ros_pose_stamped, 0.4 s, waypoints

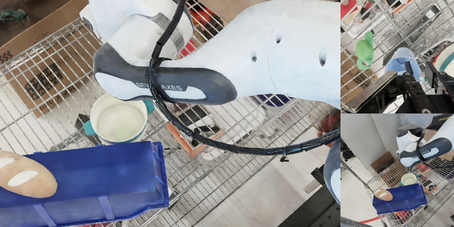R 785 112 65, 7 -5 -100, -81 58 -9, 26. Camera 340 332 864, 35 -26 -90, -60 -80 0
pose: {position: {x: 0.7848, y: 0.1120, z: 0.0646}, orientation: {x: -0.456, y: 0.889, z: -0.039, w: 0.021}}
gripper: {position: 0.0263}

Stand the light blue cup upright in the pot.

pose: {position: {x: 0.7882, y: 0.1120, z: 0.0546}, orientation: {x: -0.456, y: 0.889, z: -0.042, w: 0.023}}
